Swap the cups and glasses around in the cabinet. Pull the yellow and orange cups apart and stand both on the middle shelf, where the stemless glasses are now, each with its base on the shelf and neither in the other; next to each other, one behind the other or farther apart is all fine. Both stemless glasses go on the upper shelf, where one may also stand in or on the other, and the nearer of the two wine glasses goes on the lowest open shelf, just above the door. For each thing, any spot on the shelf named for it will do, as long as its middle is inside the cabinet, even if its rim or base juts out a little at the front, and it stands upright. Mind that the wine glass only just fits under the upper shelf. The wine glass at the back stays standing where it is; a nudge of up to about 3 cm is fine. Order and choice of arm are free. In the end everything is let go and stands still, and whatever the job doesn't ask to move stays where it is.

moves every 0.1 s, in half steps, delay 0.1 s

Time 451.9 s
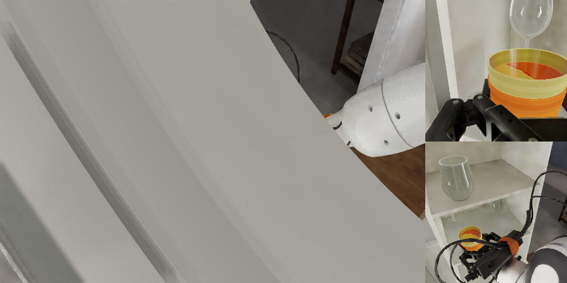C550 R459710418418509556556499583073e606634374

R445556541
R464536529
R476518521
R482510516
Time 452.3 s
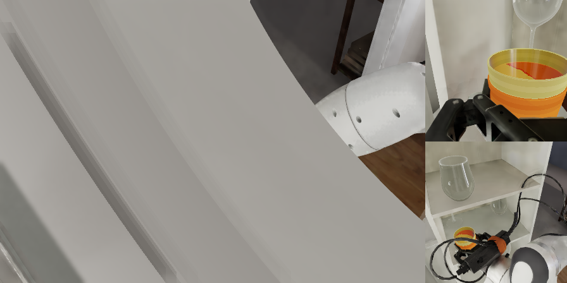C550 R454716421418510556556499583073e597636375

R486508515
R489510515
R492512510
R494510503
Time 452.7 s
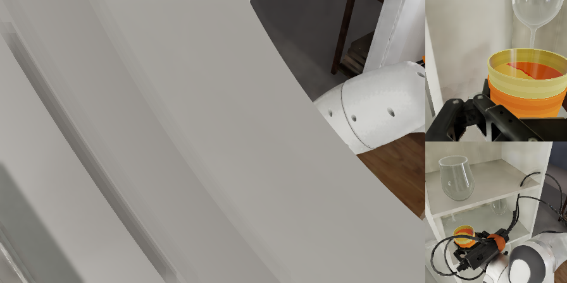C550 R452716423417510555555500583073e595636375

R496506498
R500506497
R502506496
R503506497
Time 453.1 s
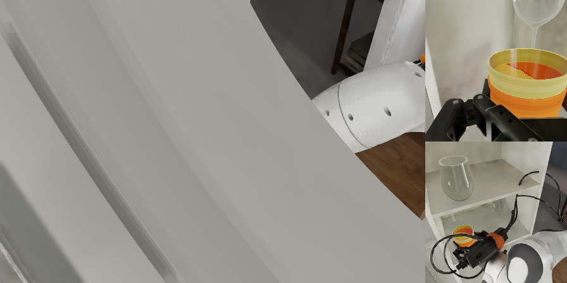C550 R452716423417510555555500584073e594637376

R503504497
R503504497
R503504497
R503504497
R503504497
R503504497
R503504497500500500515
R503504497500500500515
R503504497500500500515
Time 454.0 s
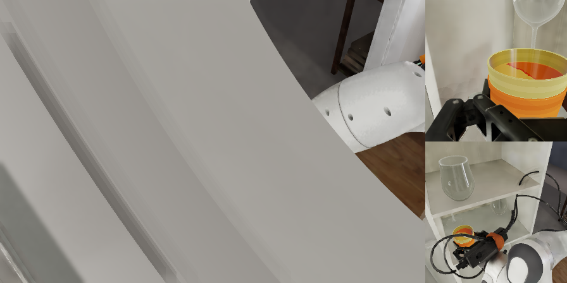C550 R452717423417511555555500584075e594637376

R503500500501500501510
R501492501
R499486501
R499486501
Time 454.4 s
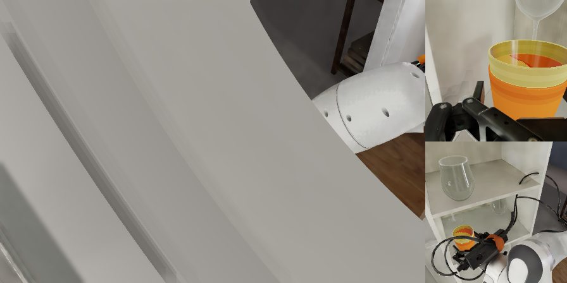C550 R452719423417512554555500584088e594637376

R499486501
R499488501
R500490500
R500492500
R501494499
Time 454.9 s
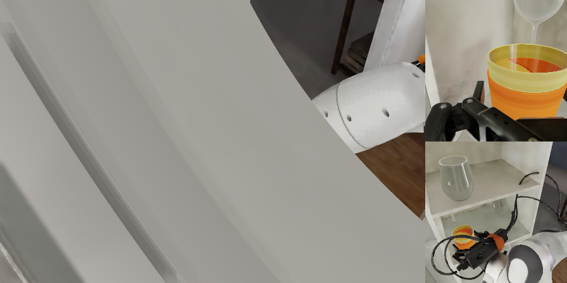C550 R452717423417510555555500584088e594637376

R521488487
R538482477
R570482461500504500500
R598482450501506499500
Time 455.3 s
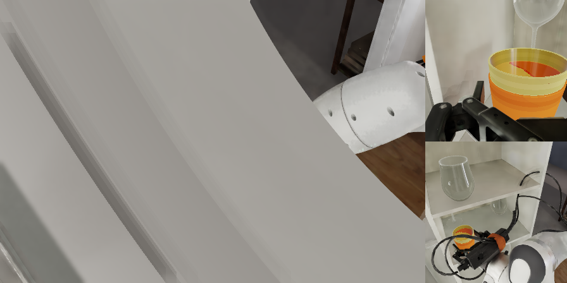C550 R454715421416510554554501584088e598636375

R611486462501516499500
R617488478503524497500
R608488527503542497500
R596490567503558497500
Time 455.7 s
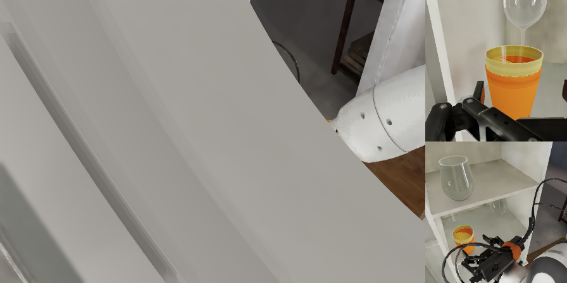C550 R466713417420509559560503580088e607633373

R576492593504568496500
R557496602504570496500
R536500605505568493500
R517502609505564493500
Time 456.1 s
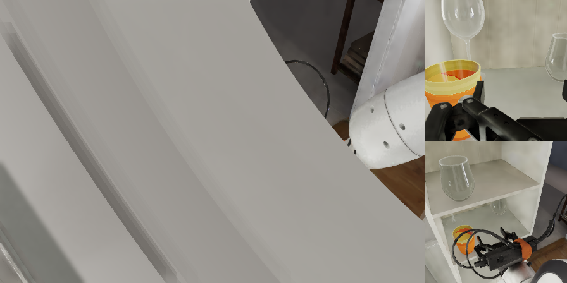C550 R480709433447505584585504553088e608633373

R502506622503556492500
R496512639500550492500
R485516651498538491500
R478518655498528491500
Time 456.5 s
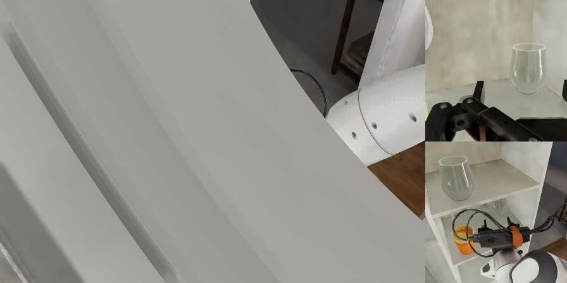C550 R482707450469503595595503531088e599635375

R483518631498520491500
R489522604495514491500
R487522563495508491500
R485518535495502491500
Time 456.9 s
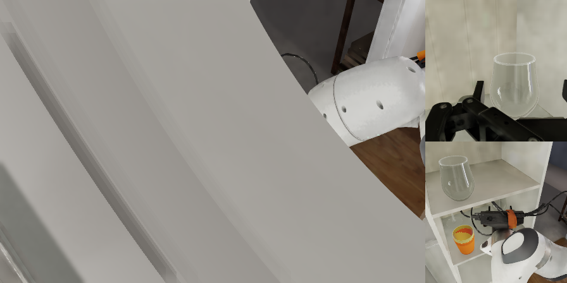C550 R482707466477502597597503522088e593638378

R484516515495500491500
R485516508495500491500
R487516509495500491500
R487518509495500491500
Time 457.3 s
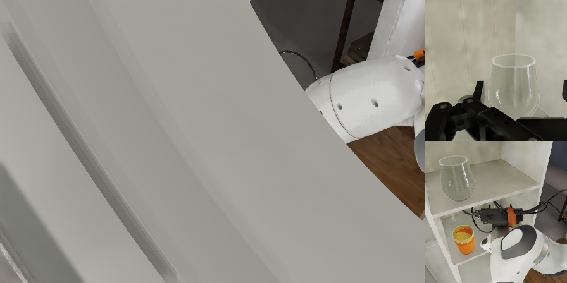C550 R482707468478503598598503522088e592638378

R490516509496500493500
R494512508
R500508506
R501504501
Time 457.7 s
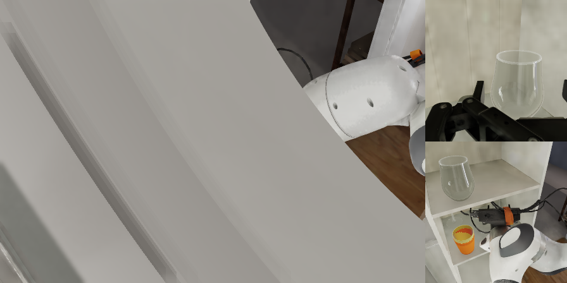C550 R480709469477504597597500523088e590639379

hold
hold
hold
hold
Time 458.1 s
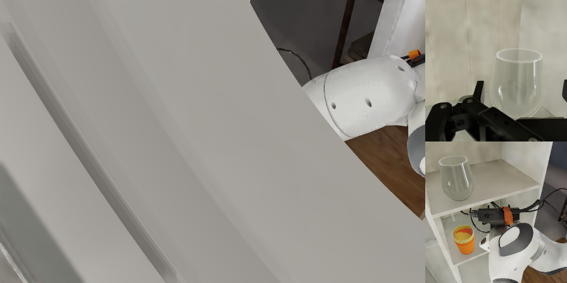C550 R480710469478505597598500522088e589639379

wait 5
R492500518
R481500539499498501500
R473500565
R463500584
R463502590
R462502586504496499500
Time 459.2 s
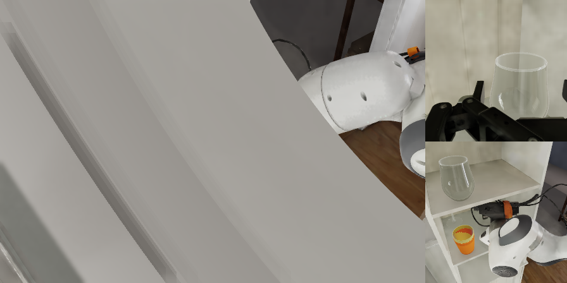C550 R478709479479508597598502521088e587641381

R465504572506496497500
R470504559506496497500
R484504539506496497500
R497502524506498497500
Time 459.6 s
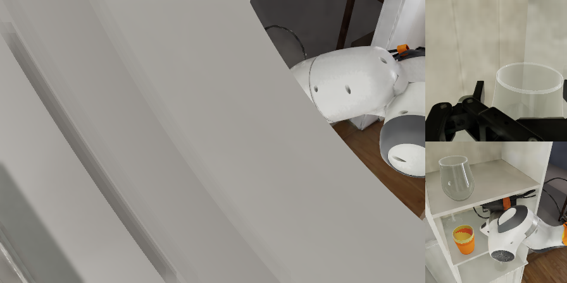C550 R476709488479507597598501521088e584643384

R499502514
R497500508
R494500505
R494500505
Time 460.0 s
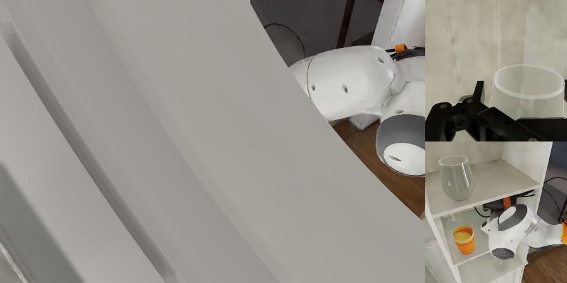C550 R477710489480507598598501520088e583643385

R494500505
R497500506
R498502504503498500460
R497502503501500501460
